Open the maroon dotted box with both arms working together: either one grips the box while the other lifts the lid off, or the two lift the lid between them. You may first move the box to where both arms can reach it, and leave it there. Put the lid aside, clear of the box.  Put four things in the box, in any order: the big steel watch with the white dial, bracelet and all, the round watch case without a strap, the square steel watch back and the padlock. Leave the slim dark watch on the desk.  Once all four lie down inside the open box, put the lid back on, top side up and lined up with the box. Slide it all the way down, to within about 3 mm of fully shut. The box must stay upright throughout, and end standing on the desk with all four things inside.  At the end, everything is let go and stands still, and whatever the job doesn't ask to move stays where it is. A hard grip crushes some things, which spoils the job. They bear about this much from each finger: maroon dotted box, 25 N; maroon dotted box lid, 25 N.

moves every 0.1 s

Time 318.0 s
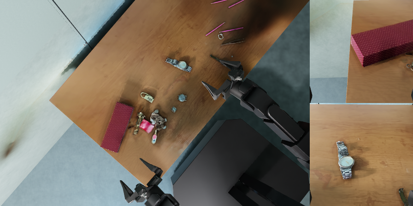C584 R552725301430538560565499576099e650722231 L480726214431538562567499574099e563721127

L498500502498503500500
L494501502496506499500
L487500506493513499500
L479498509489519499500
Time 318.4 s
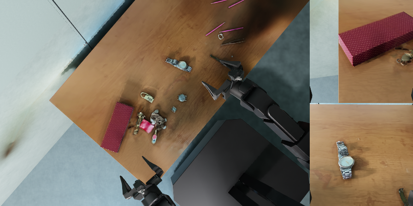C584 R552725301430538560565499576099e650722231 L480726218443544569578501563099e555720125

L474500510486521499500
L473501510486522499500
L475504511485523498494
L473505509484522498494
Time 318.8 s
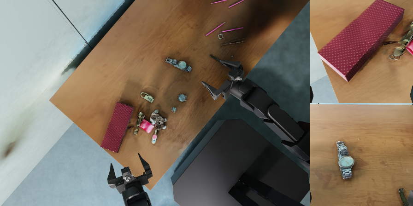C584 R552725301430538560565499576099e650722231 L474726224471559576595508530095e529711124

L472505509485522498495
L472506509485522497500
L471507508484521497500
L470507508484521497500
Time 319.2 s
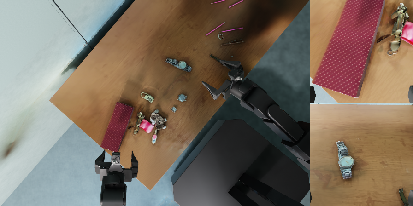C584 R552725301430538560565499576099e650722231 L468726231501573568599508490092e506696133

L471506507485519496500
L471506505486517496500
L478507503490510496495
L486507504492505496495
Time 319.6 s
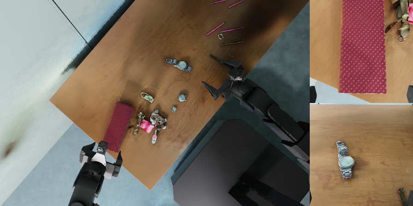C584 R552725301430538560565499576099e650722231 L459725233517583554594503466089e492681147

L497507502496502497500
L498507500498499498500
L498503499
L498503498
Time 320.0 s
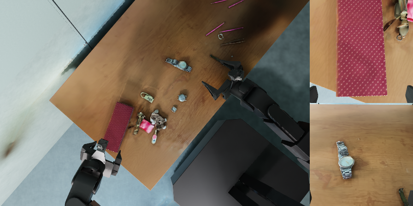C584 R552725301430538560565499576099e650722231 L460727234519584551593500464087e491679150

L498502499
L498501499
L498501499
hold
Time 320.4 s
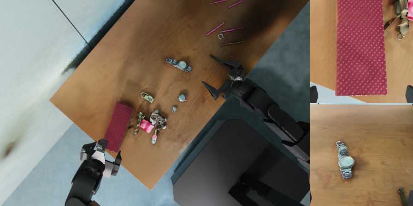C584 R552725301430538560565499576099e650722231 L459728233520584551594500465087e491679150

hold
hold
hold
hold
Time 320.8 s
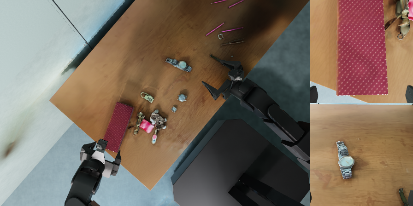C584 R552725301430538560565499576099e650722231 L459728234519584551594500465087e491679150

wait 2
L501505503
L503509507
L507519515500499499500
L511527523
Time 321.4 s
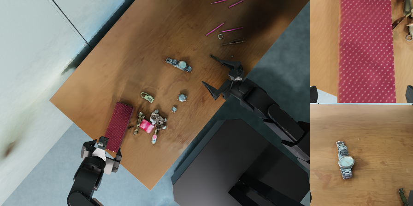C584 R552725301430538560565499576099e650722231 L459733237518584551594501466087e491679153

L513526521
L510522516
L503515509
L502510505
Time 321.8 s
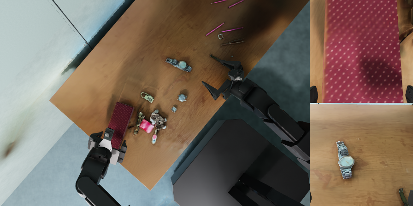C584 R552725301430538560565499576099e650722231 L462741242519584551594500466087e492679159

L502505503499500500495
L502502502500500500495
L502500503500500500492
L502500501500500500492
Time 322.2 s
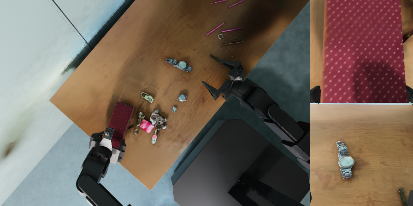C584 R552725301430538560565499576099e650722231 L462742242518584551594500466078e492679160

L502499503501500500492
L502499503501500500492
L503500502500500499492
L503500502500500499492
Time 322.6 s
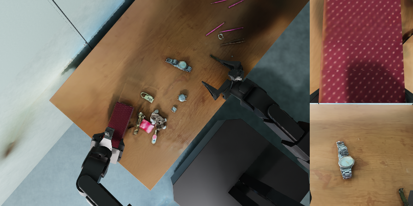C584 R552725301430538560565499576099e650722231 L462742242518584551594500466069e492679160

L502500502501500500492
L502500502501500500495
L500499501500501500495
L499498496500496500506
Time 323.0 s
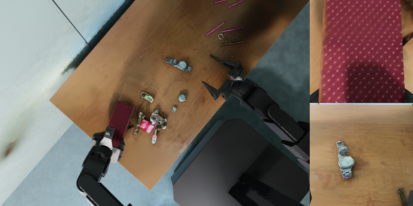C584 R552725301430538560565499576099e650722231 L462741243518584551594500467069e493680159

L497499491499492500500
L499498484502486500500
L495501474501479500500
L497499468501478501500
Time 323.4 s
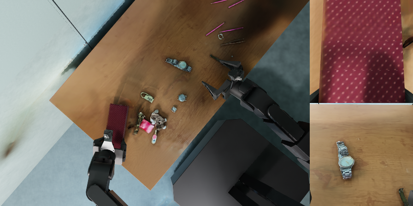C584 R552725301430538560565499576099e650722231 L463741239507584553600498490069e500691151

L501496469501478502500
L509496470501478503500
L516496469501479502500
L526495466501480502500e541527461
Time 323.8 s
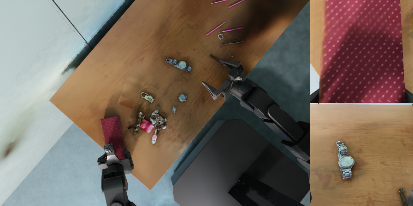C584 R552725301430538560565499576099e650722231 L466742227488585552597499525069e514704136

L532495465501480502500e546526463
L540495466501487502500
L541495467502490502500
L541495468502501502500
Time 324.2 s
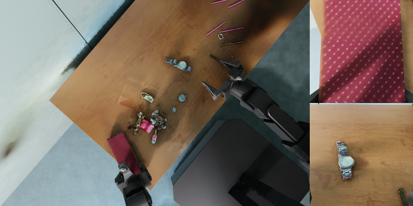C584 R552725301430538560565499576099e650722231 L481742214478584549590499543069e530711122

L541495466501510501500
L525496466499516502500
L511497466499520503500
R499501497500496499500 L501498473498521503500
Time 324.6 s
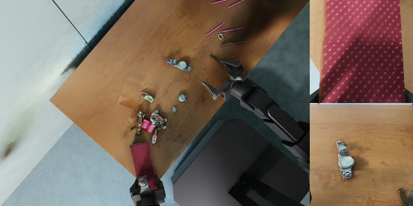C584 R551725301429538559564499577099e650722232 L493740203491583555598499518069e533707108

R499501494500492498500 L498500479498522502500
R500501490501485496500 L496504484498522501500
R501502487501479495500 L492505487497521501500
R502503485502477494500 L488502490497521501500
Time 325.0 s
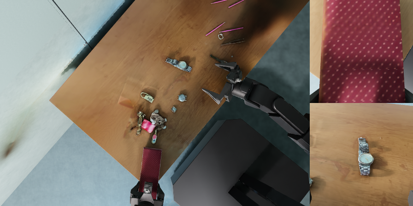C584 R550725296418540541544498590099e656719240 L495740199509583556599500484069e522698104

R503504485502477493500 L489503492497521501500
R501505483501477493500 L489503496498520501500
R501506485501477493500 L491504499498521501500
R499506488501477493495 L496504509497521501500
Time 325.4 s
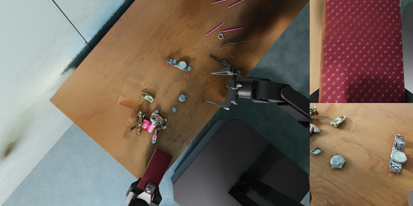C584 R550726286412547511509495599098e663713254 L495740200527583549588500452069e511693110

R499506489502478493495 L501503519497520501500
R500507489501478493500 L514502533499516500500
R500508488501478492500 L526502544500512498500
R500508489502477492500 L533502543500509499500e490503535
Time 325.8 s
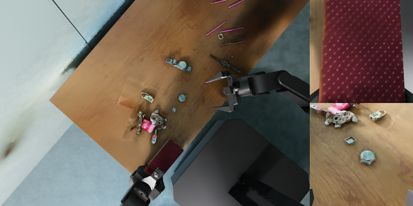C584 R549727279418554482474494596094e662706268 L502741213535584541576500435069e505694124

R499507489501477493500 L531501543500505500500e492502533
R500508490501478493500 L532500538499504500500
R500508490501479493500 L536497542501503499500
R501508490500479492495 L538497543502503500500
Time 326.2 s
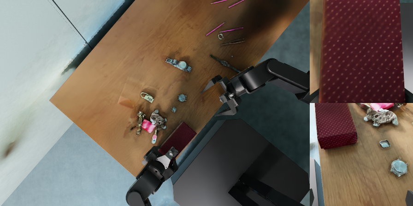C584 R549728271433559456443496582093e654700280 L514742229537584540574499433069e505697137

R500507491500479493495 L536497541
R500507496501485494500 L526497531
R499506499501490495500 L518497523
R501505500500495497500 L505499509
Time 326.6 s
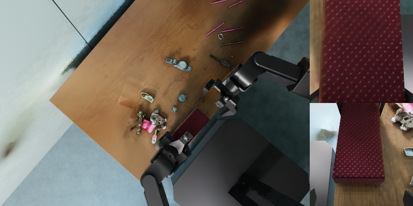C584 R549730267448564444426499568089e646696287 L525741240538583540573500432069e509701146

R499502502 L500499503
R500501502 L497500500
L497500500
L497500500
L497500500
